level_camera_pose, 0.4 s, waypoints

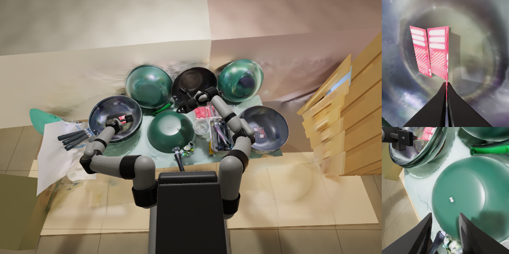R -55 1079 662, -74 67 -3, 49 57 66, 33. L -463 1218 640, -20 90 38, 33 42 -84, 1. Camera 1313, 1 89 46, 100 -1 0
R486770415426567497549557566033 L384805410480590538533542416001

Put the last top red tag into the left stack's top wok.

R486770416426567497549557566032 L384805410480590538533542416032
